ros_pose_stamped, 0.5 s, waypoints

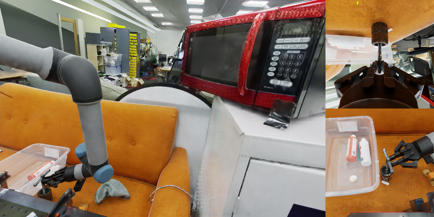R 387 92 137, -31 91 -28, -95 -31 5, 16. Camera -121 -559 788, 93 17 -34, 21 -98 8
pose: {position: {x: 0.3865, y: 0.0919, z: 0.1369}, orientation: {x: -0.639, y: 0.479, z: 0.499, w: 0.337}}
gripper: {position: 0.0157}

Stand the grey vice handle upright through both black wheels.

pose: {position: {x: 0.3878, y: 0.0912, z: 0.1385}, orientation: {x: -0.643, y: 0.479, z: 0.494, w: 0.338}}
gripper: {position: 0.0000}
